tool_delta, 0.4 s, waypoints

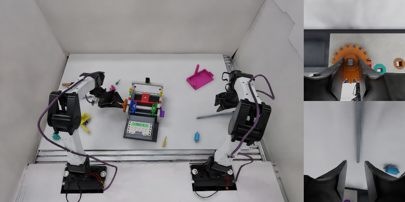R 356 853 487, 8 100 4, 15 3 -99, 30. L -170 867 511, 47 88 -6, 12 0 99, 26. Camera 946, 0 85 53, 100 0 0

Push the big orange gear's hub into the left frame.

R501499499500500500499 L491494503503498500474
